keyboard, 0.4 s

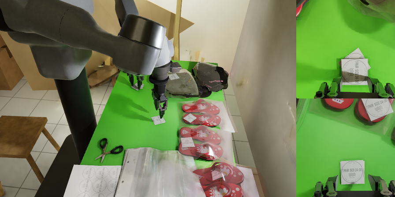R 47 701 744, 0 100 0, 31 0 -95, 56. L -66 733 980, -1 100 0, 76 0 -65, 47. Camera 748, 0 64 77, 100 0 0

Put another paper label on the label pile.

L> a1 r24 x2
